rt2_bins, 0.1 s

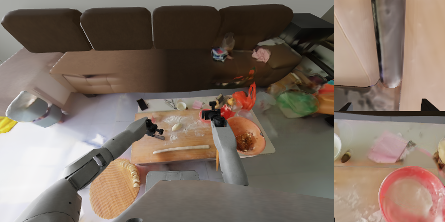R 592 -282 709, 78 -6 -62, 2 -99 12, 89. L 476 166 516, -6 -19 -98, -95 31 -1, 53. Base. Camera 158 59 1437, 52 -1 -86, -1 -100 0

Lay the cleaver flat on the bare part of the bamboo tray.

0 128 128 128 128 128 128 2 128 128 127 128 128 128 103 128 128 128
